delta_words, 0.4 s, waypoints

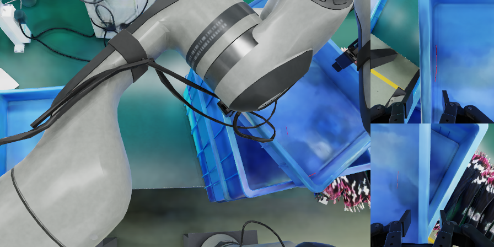R 418 596 335, 0 100 0, 78 0 62, 48. L 165 598 222, 0 100 0, 78 0 62, 48. Camera 1167, 9 96 28, 100 -9 0

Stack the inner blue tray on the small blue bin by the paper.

R near 1 tipaway 0 close 40 L left 1 near 1 tipaway 0 close 40
